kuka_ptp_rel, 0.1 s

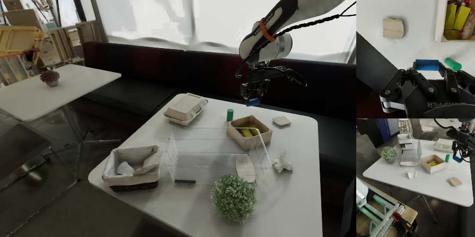R joints -27 38 -8 -101 6 137 -6, 540 -368 97, -3 1 -100, 54 84 0, 60. Camera 272 471 573, 55 -62 -56, -77 -63 -7

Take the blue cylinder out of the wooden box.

PTP_REL {A1 -0.12, A2 1.51, A3 0.01, A4 1.10, A5 0.14, A6 0.48, A7 -0.06}
GRIP(20.4)
